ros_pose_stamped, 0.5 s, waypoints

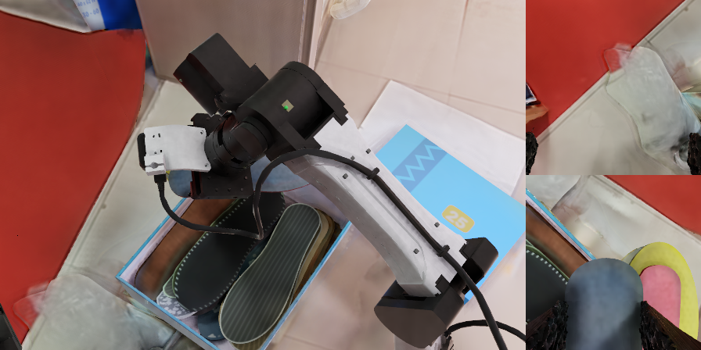R 354 -41 305, 31 37 -87, 93 -30 21, 47. L 280 282 300, 47 2 -88, 4 -100 0, 94. Camera 29 26 918, 42 -21 -88, -44 -90 1
right_pose: {position: {x: 0.3543, y: -0.0409, z: 0.3048}, orientation: {x: -0.768, y: -0.590, z: -0.245, w: 0.053}}
right_gripper: {position: 0.0470}
left_pose: {position: {x: 0.2798, y: 0.2820, z: 0.3001}, orientation: {x: -0.970, y: -0.018, z: -0.243, w: 0.004}}
left_gripper: {position: 0.0940}

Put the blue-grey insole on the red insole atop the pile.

right_pose: {position: {x: 0.4143, y: -0.0638, z: 0.2748}, orientation: {x: -0.802, y: -0.553, z: -0.221, w: 0.041}}
right_gripper: {position: 0.0442}
left_pose: {position: {x: 0.2798, y: 0.2819, z: 0.3002}, orientation: {x: -0.970, y: -0.018, z: -0.243, w: 0.003}}
